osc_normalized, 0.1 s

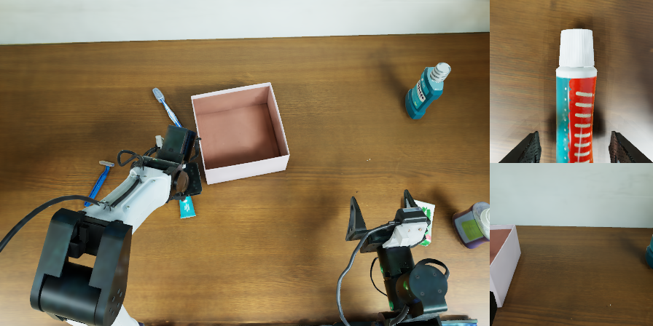R 247 -233 176, 99 7 -8, 7 -100 0, 98. L 347 162 14, 27 1 -96, 18 -98 4, 41. Camera 39 35 907, 37 -2 -93, -4 -100 1

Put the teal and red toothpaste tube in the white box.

[0.000, 0.000, 0.000, 0.000, 0.000, 0.000, -1.00, 0.000, 0.000, 0.000, 0.000, 0.000, 0.000, 0.17]
